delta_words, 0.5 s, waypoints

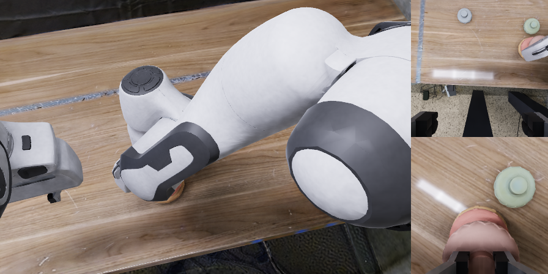R -96 802 442, 2 100 -1, 69 -1 72, 21. L -268 577 258, 2 100 0, 96 -2 26, 78. Camera 888, 0 84 54, 100 0 0

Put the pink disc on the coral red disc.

R left 6 down 8 away 5 tipleft 1 close 21
